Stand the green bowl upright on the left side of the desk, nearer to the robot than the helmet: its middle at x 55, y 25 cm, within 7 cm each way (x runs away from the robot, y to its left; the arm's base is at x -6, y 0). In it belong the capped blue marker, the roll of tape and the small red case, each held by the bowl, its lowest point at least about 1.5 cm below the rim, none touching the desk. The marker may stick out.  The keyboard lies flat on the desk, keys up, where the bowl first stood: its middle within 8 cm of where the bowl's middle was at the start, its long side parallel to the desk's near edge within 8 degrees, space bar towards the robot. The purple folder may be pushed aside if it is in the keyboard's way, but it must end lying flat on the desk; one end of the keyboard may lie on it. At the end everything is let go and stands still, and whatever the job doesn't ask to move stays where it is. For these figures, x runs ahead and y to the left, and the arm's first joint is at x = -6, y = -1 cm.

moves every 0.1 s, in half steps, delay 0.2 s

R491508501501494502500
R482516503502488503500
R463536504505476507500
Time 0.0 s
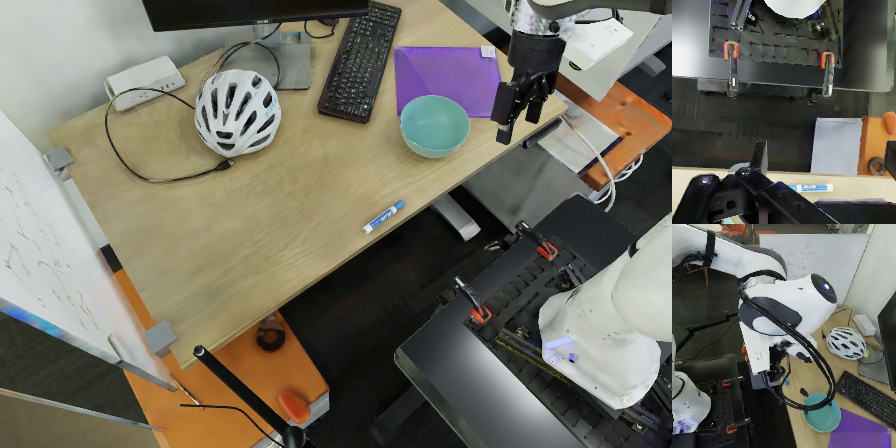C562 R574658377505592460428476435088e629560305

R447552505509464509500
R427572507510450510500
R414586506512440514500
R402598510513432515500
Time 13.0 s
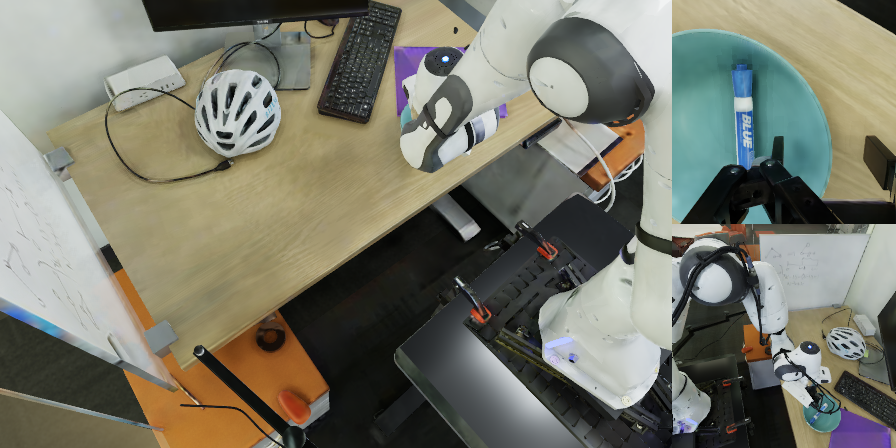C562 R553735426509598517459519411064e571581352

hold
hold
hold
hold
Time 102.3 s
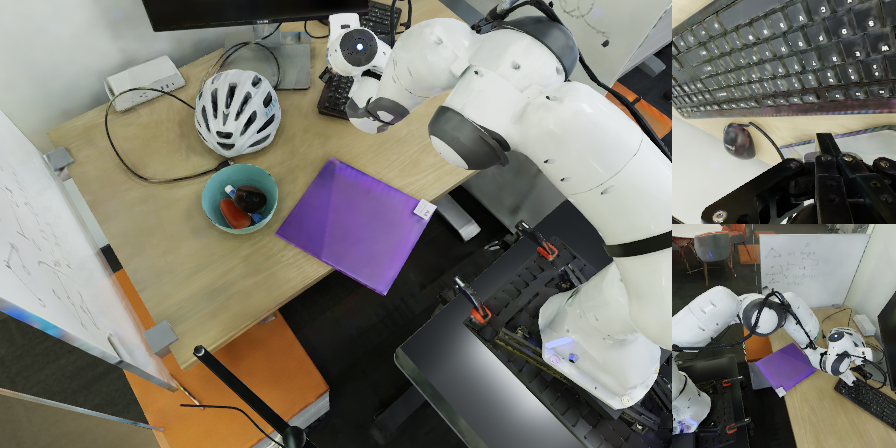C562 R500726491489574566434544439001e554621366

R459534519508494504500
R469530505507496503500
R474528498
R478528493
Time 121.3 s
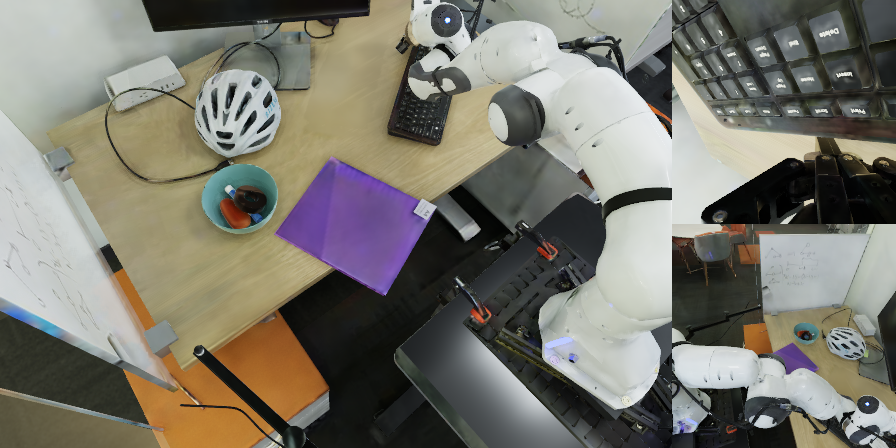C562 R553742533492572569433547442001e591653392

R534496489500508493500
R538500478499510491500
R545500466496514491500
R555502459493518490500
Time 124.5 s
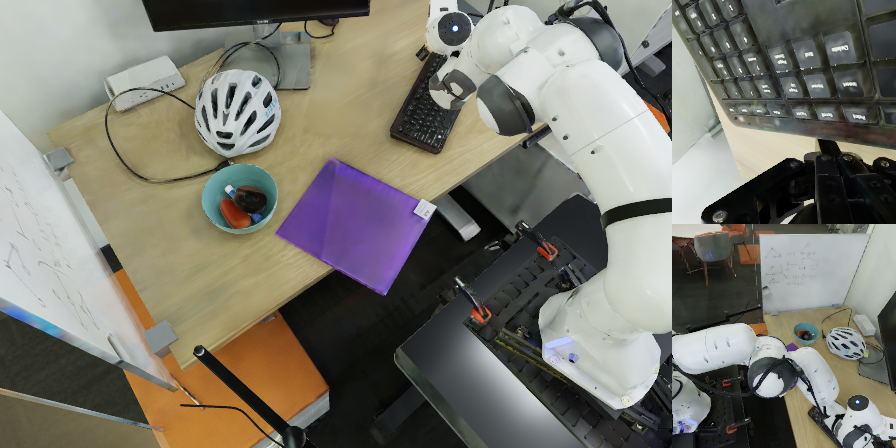C562 R569740524507573568431553451001e580636389

R510520490
R500518497
R489518505
R491516528498502501500
R491514553500502507500
R502512577505502511500
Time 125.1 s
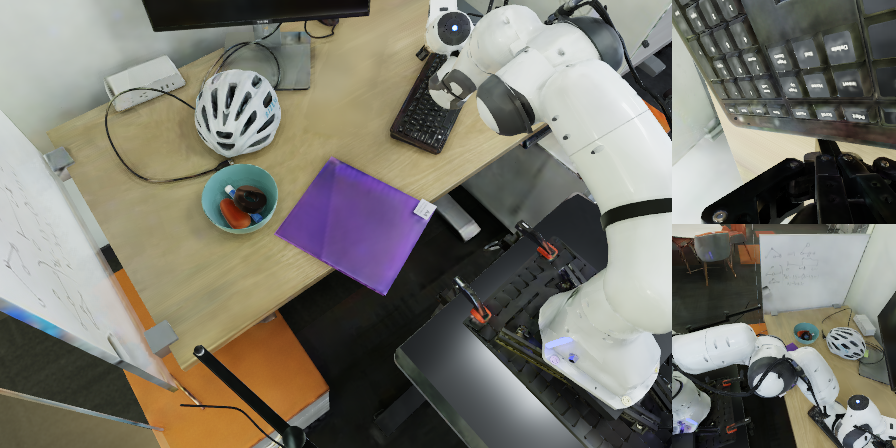C562 R569741524508573568431553451001e581637389

R515504599510498515500
R521494603514496512500
R520488596515494511500
R514488569513494508500
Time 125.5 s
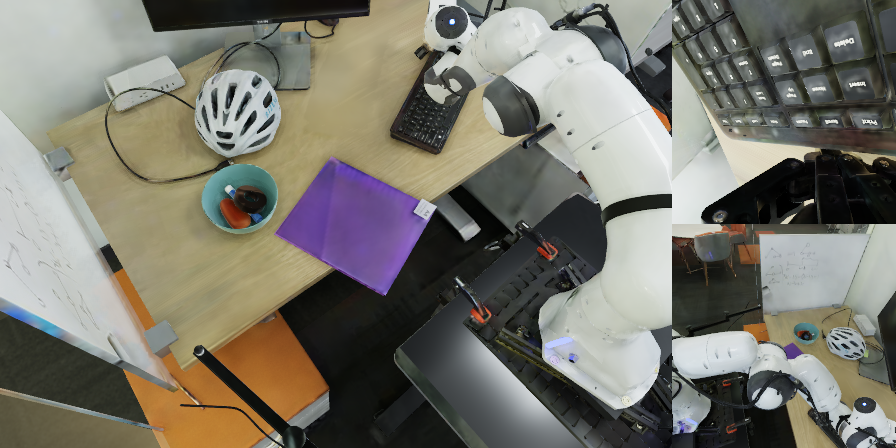C562 R571744529508575565427549453000e586642391

R509488545512494506500
R510488525508494501500
R516490513504496499500
R525492504503496498500
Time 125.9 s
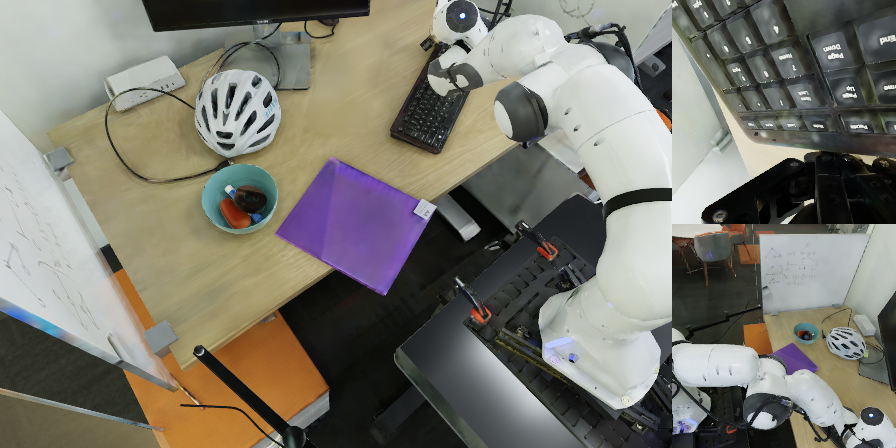C562 R574744535506574567425548454000e593649393

R534492496499498496500
R544494486495500493500
R553494478491502491500
R557494470490502490500
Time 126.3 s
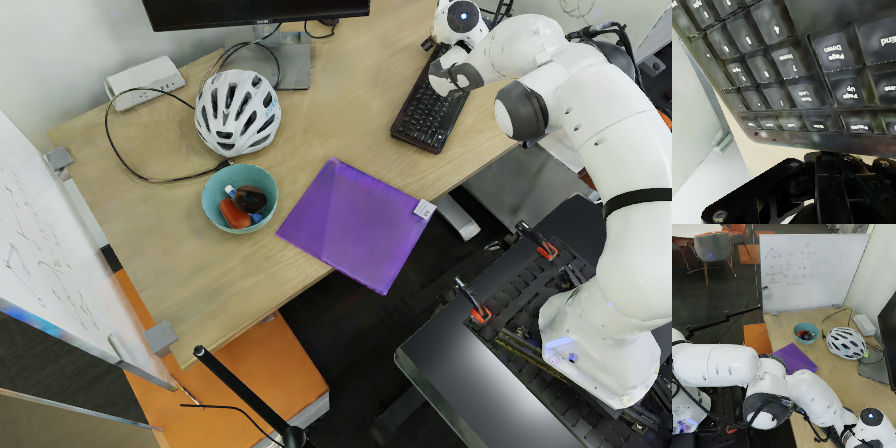C562 R575744535506574567425547454000e593648393

R561496465488502489500
R560496460485502489500
R500500500500500500500
R500500500
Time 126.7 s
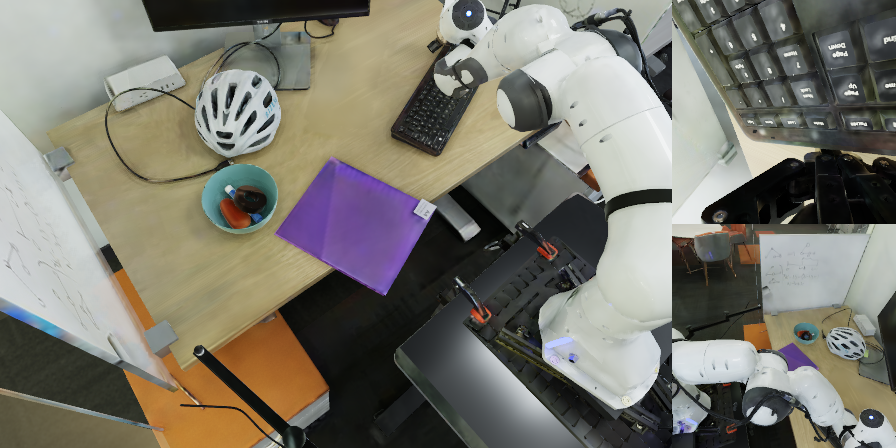C562 R579743532509576564425547454000e592643393

R493500507
R496500508
R498496511
R498496511
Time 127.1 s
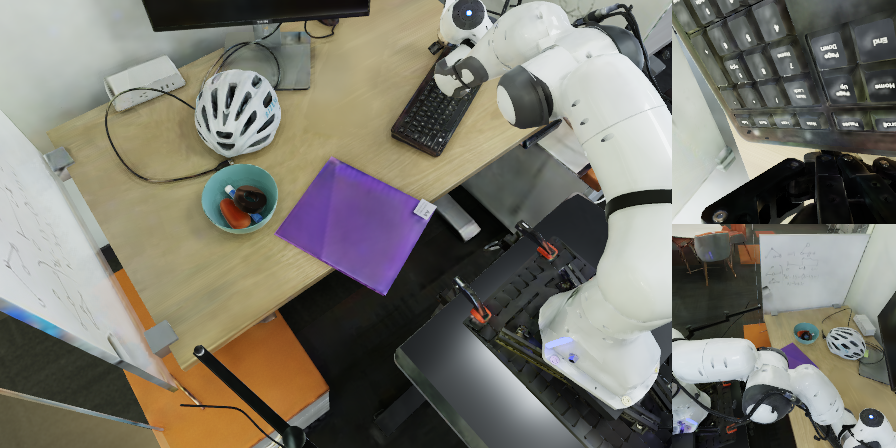C562 R580744530510577563425547454001e591641393

R492494513
R487492516
R484492519
R480490521
R480490521
R480490521
R480490521
R480490521
R480490521
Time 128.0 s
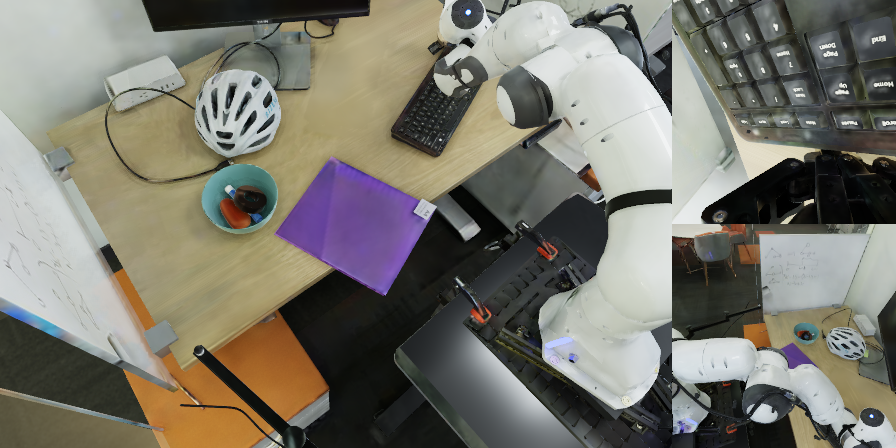C562 R580744530510578562425547454000e591641393

R480490521
R480490521
R482490523
R485490520
R488490521
R489490520
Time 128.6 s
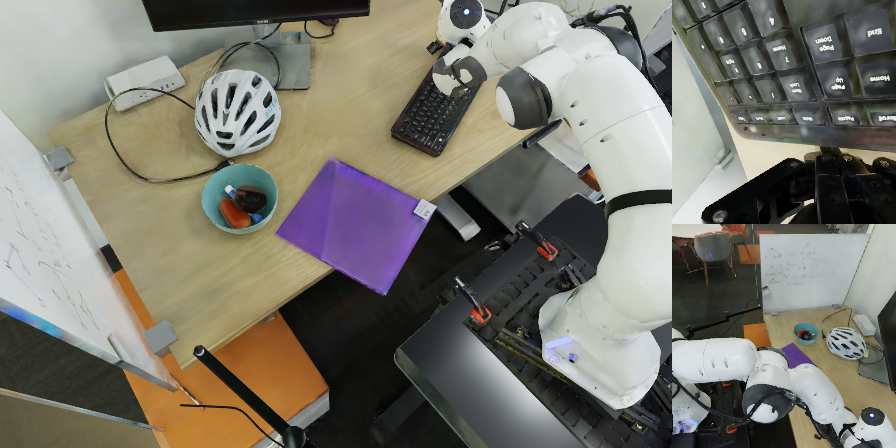C562 R579744530510578562425547453000e591641393

R489490520
R484484526
R482478530506500501500
R495476542508500497500
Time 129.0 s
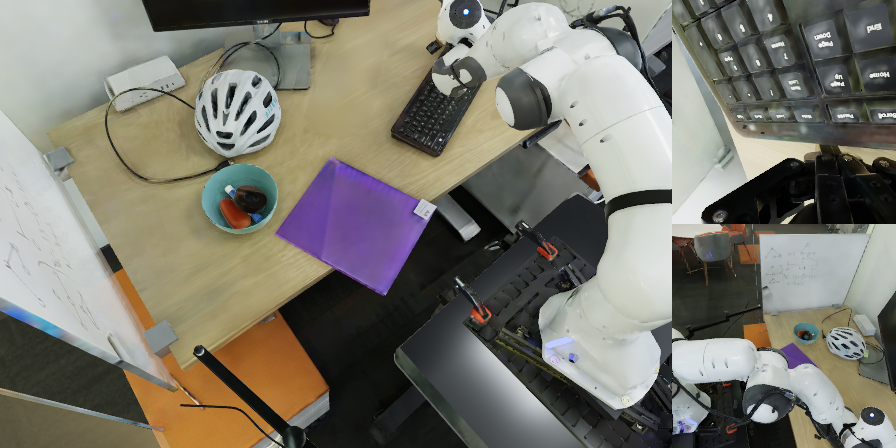C562 R579744530510578562425547453000e591642393

R508474553511502495500
R516474555513502494500
R521476554515500494500
R520476540512500496500
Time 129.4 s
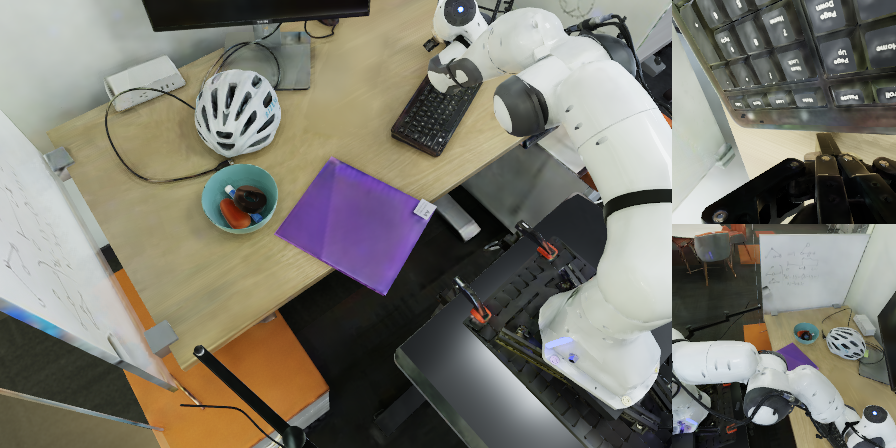C562 R578744533512577563425549455000e591646393

R524476527510498498500
R526474513506500498500
R529474504503502498500
R533474492502504499500
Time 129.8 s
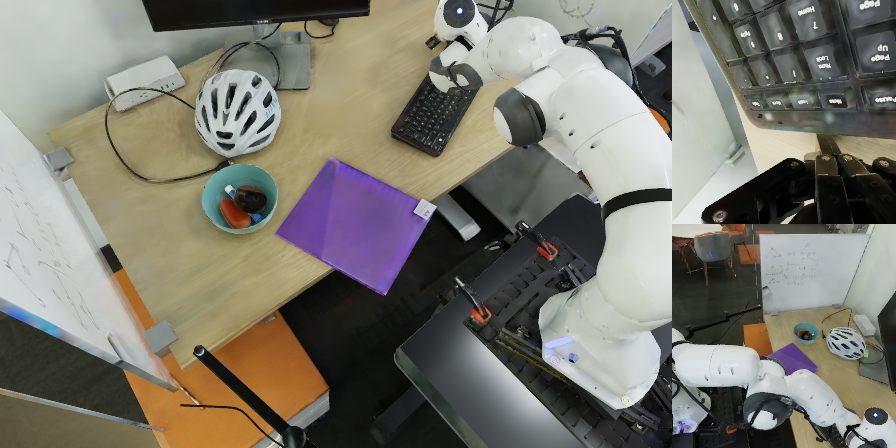C562 R580744537514575565426552456000e593651393

R536476482500506497500
R541476471497508495500
R544476462494508495500
R547476455492510496500
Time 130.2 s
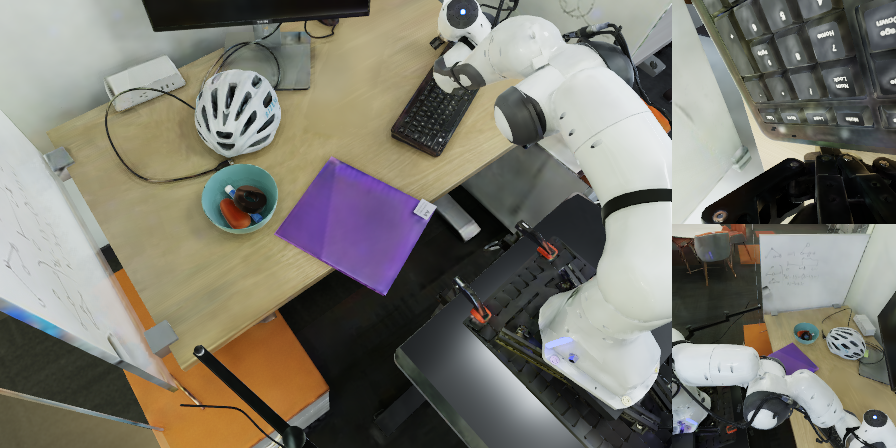C562 R584744536516574565426552458000e593649393

R551478450491510497500
R555480442488512496500
R555482439488512496500
R556484437488514496500
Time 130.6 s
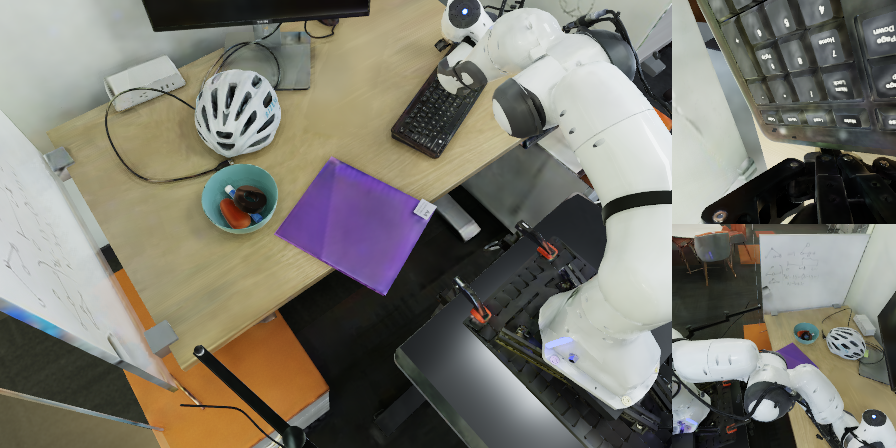C562 R587743532519576562425553459001e590644393

R555486432487514495500
R554486431487514495500
R553486429485514496500
R552490425485514496500
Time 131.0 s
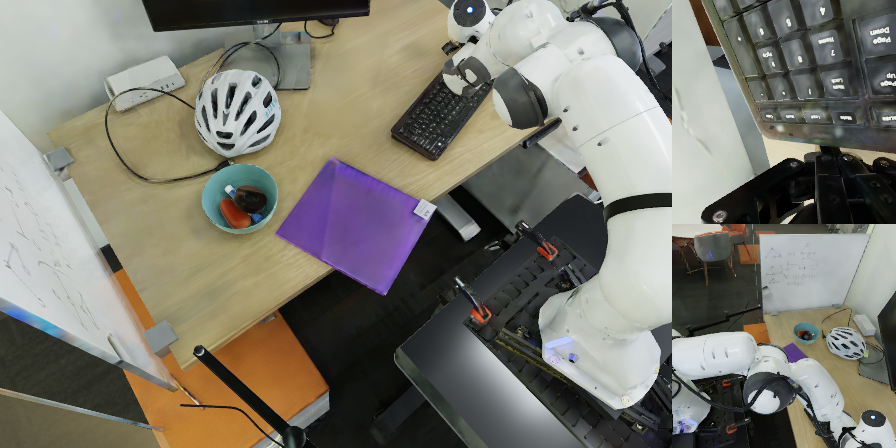C562 R592743528523577559425552461001e588638392

R552490425484514499500
R553492422484514499500
R552494420484514499500
R542492431487512499500
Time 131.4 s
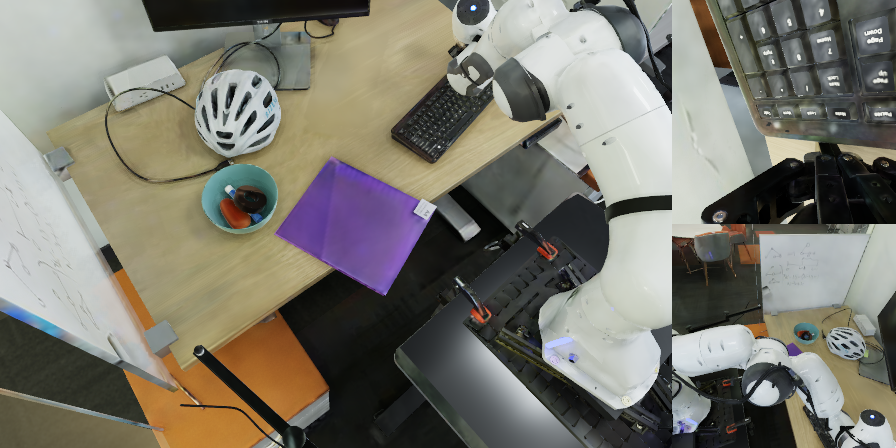C562 R597742522527579555424552462001e586632391

R500500500500500500500
hold
hold
R500498503
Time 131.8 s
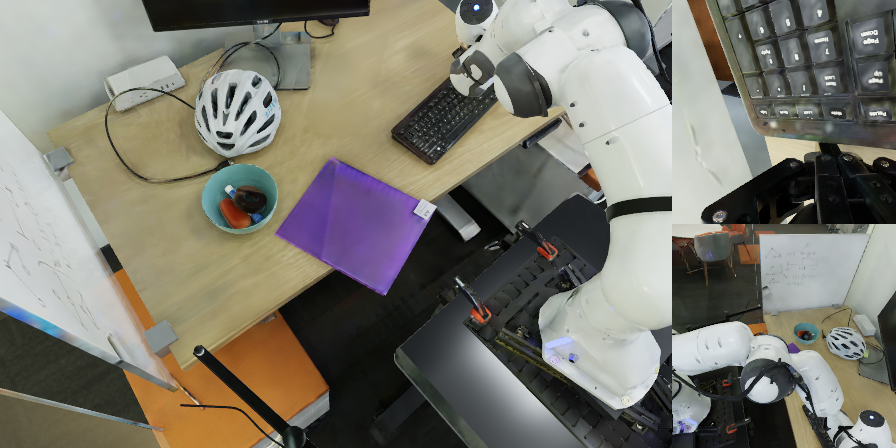C562 R599742519529581552423551463001e586629391

R501494504
R502492506
R502492506
R499490508
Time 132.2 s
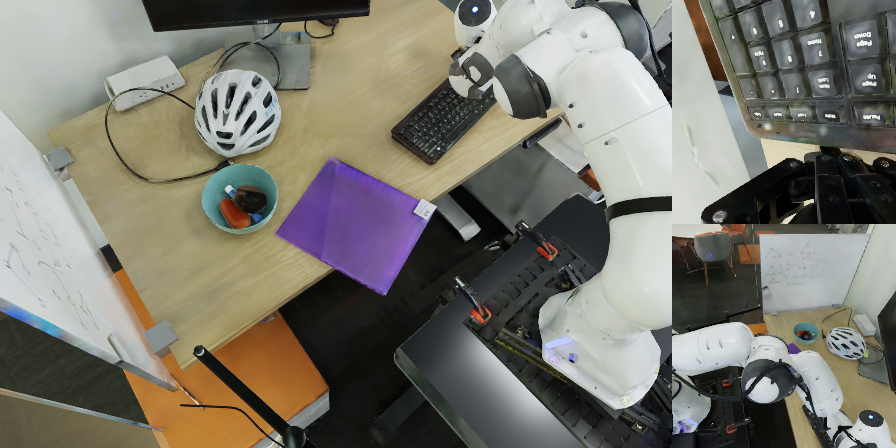C562 R599743519528581552423551462001e586630391

R494488512
R491486516
R488486518
R490490514
R492494510
R495498506
R496498505
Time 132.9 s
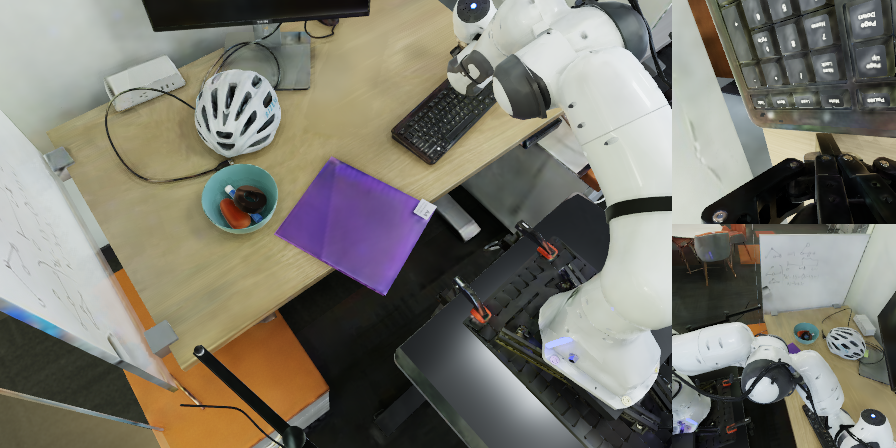C562 R598742520529580552423552463001e586630391

R496496505
R496496505
R498498504
hold
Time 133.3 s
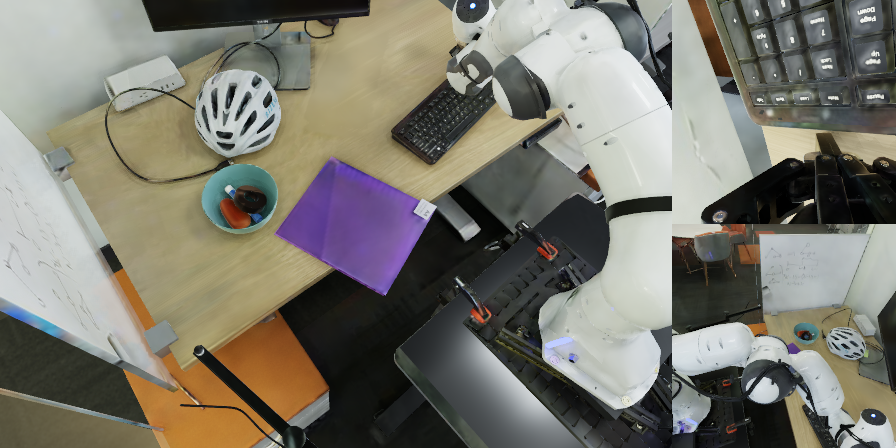C562 R598742521529580552423552463001e586630391

hold
hold
hold
hold
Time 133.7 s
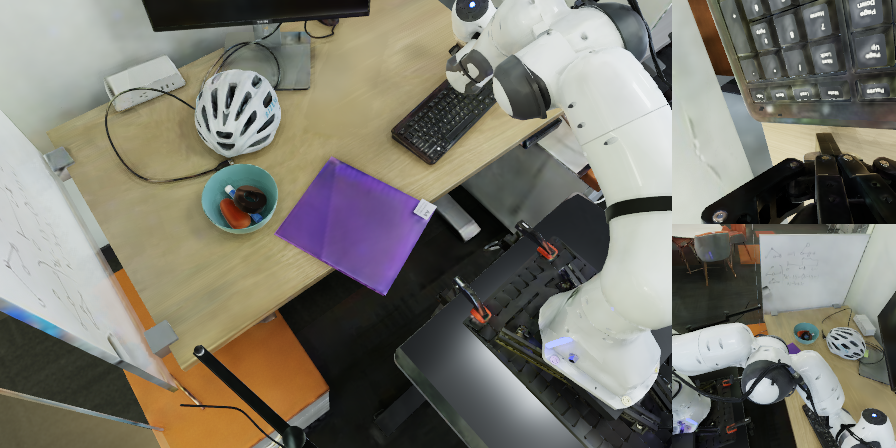C562 R597741521528580552423551463001e586631391

hold
hold
R493488505
R489476508
R495452506500504503500
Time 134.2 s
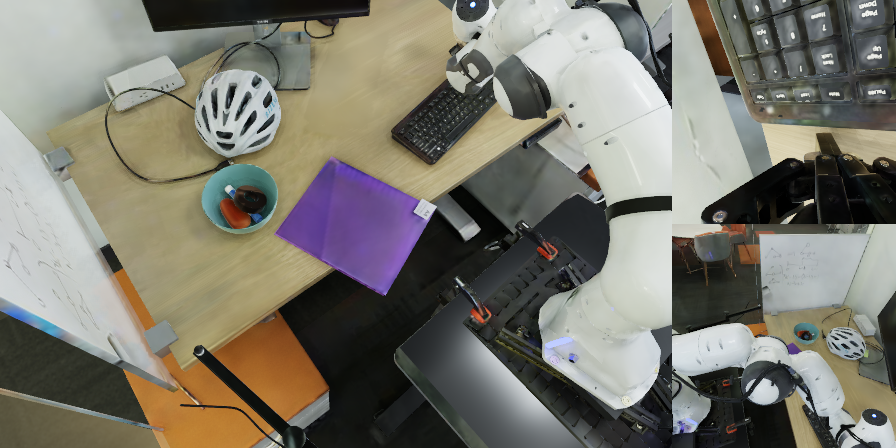C562 R597742521528580552423551463001e586631391

R503432500499510506500
R523434491498524514500
R537442484497536519500
R549462476496544525500
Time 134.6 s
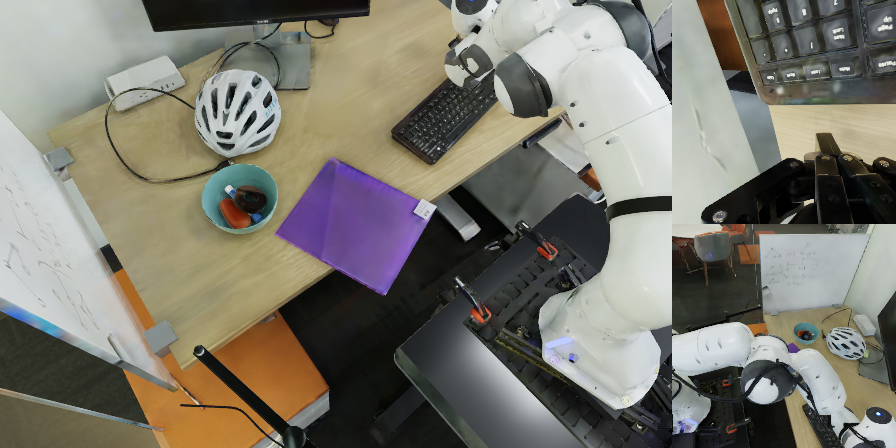C562 R596738523528580553422551464001e586630391

R551478472497548527500
R551490469498550528500
R550496470499552530500
R548496471499552530500
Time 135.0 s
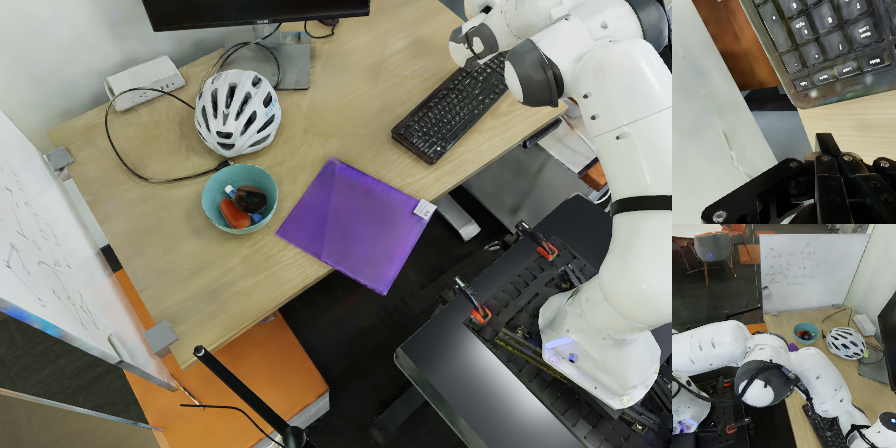C562 R603731524529583547413543478001e589625391

R547494472499554530500
R546492475499554530500
R546490478499554530500
R545492481499554530500
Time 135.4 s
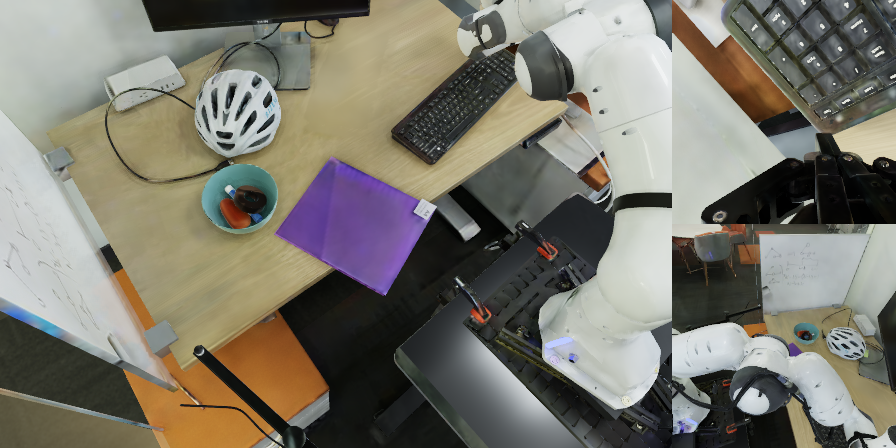C562 R611732521528587540405531500001e593624392

R546492482499554530500
R547492484499554530500
R547492484499554527500
R546494485499554527500
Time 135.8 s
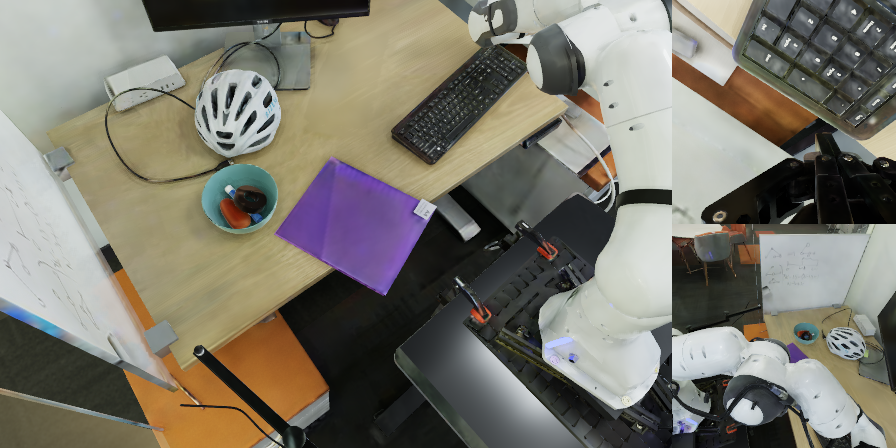C562 R619733519524591533404517523001e598623393

R545496484499554527500
R541502486499552527500
R542510487499550527500
R531532493499540520500
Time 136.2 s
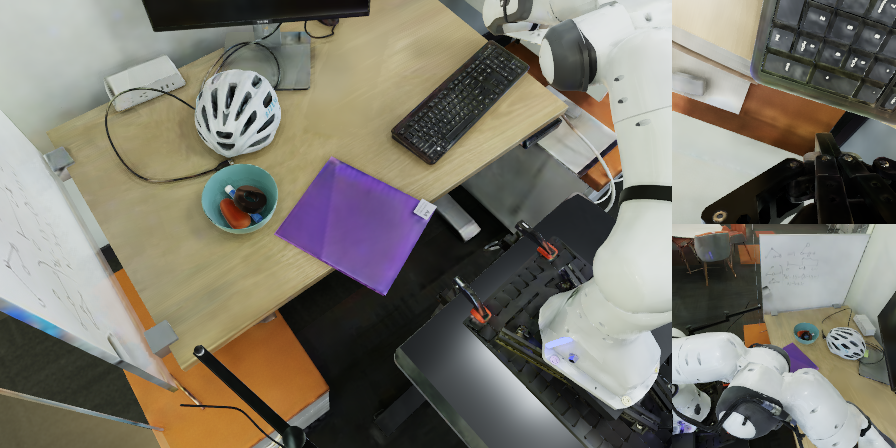C562 R628733518518595526413503549001e604623394

R520552498500530514500
R507558503500520507500
R498558504501514504500
R492538499501512502500
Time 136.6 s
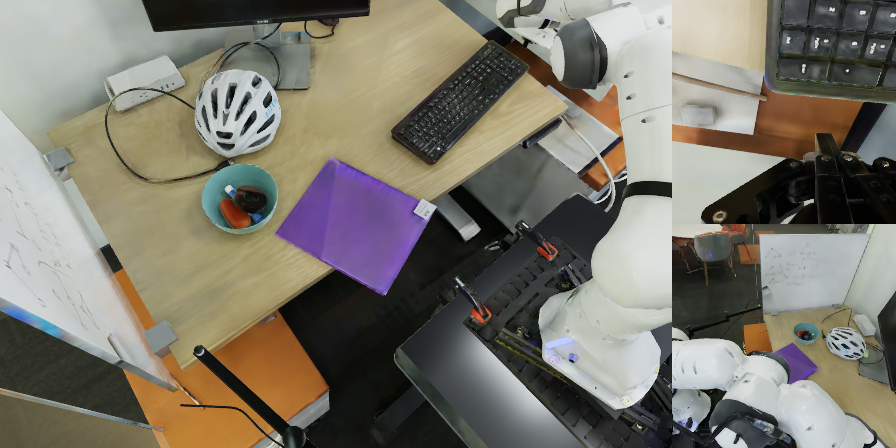C562 R633737516512597523422495562001e608625395

R488518494503510500500
R486504490502508499500
R485496486502508499500
R484496474502510499500
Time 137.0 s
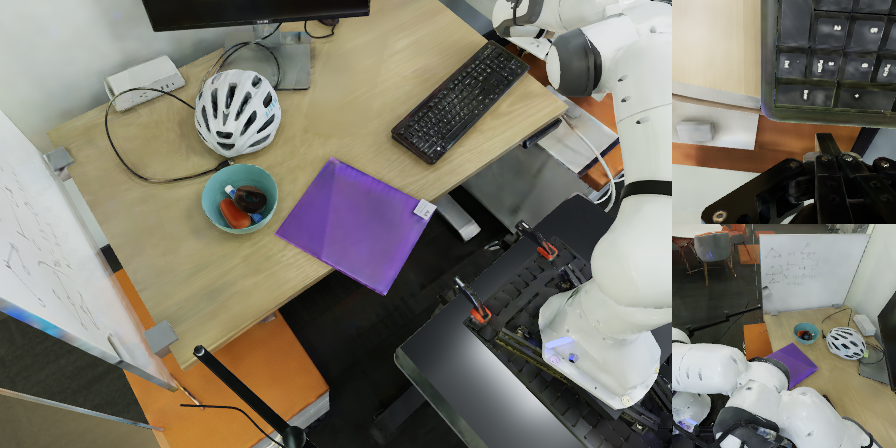C562 R632743515511597522423494564001e609630396

R486494463500512500500
R487494453498512501500
R488488448498512501500
R487486443497512502500
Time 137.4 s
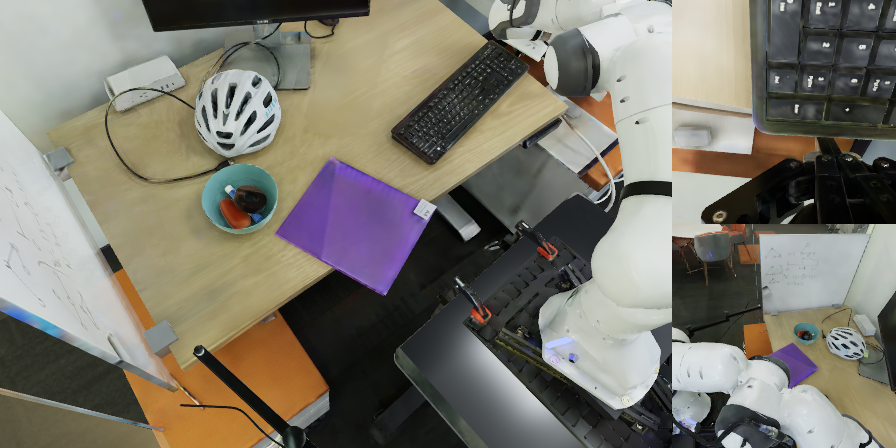C562 R630744515510597522424493564001e608629395

R483488434495512503500
R479490432494512502500
R477492428492514503500
R473492426493514505500
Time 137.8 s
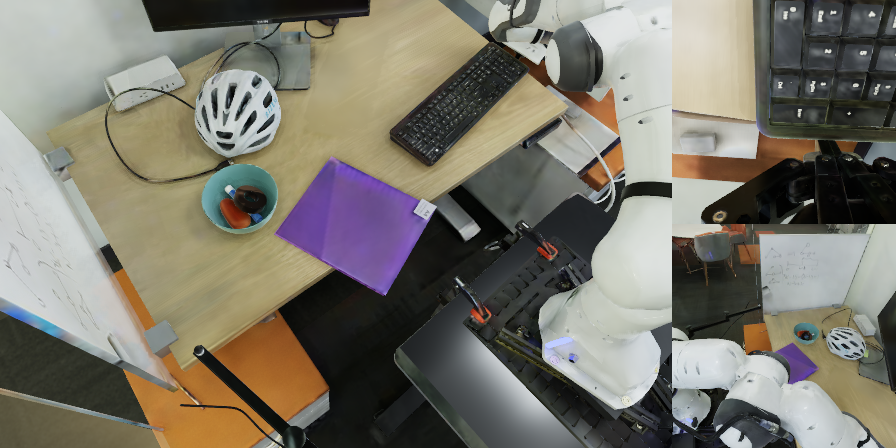C562 R629744511510597522425493566001e607625395

R473494426493514505500
R472494425493512505500
R472494425493512505500
R471494423492512503500
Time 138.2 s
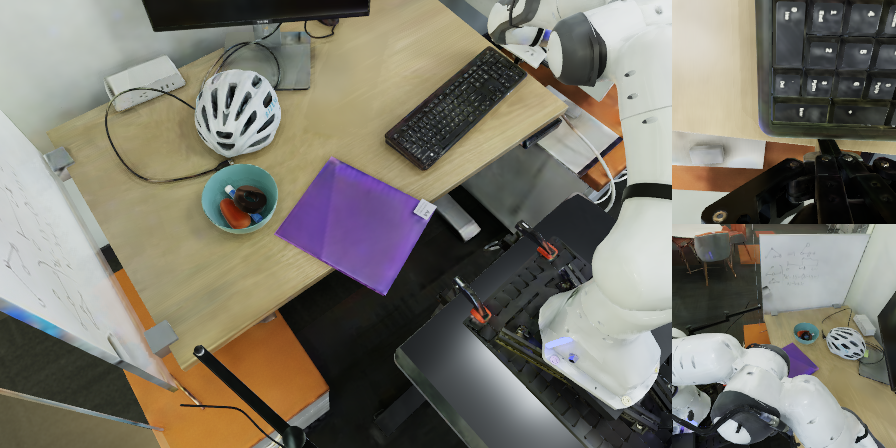C562 R627743506509598520427493568001e605621394

R471494423492512503500
R469496421493512505500
R469496421493514505500
R471496420493514505500
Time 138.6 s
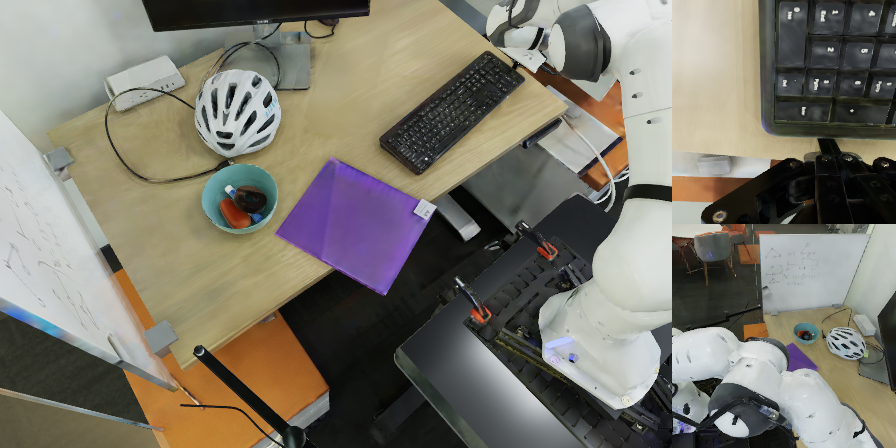C562 R625743501508598518428493569001e604617392

R469496421492512503500
R474496431492510503500
R476496434494510502500
R477496436495510503500
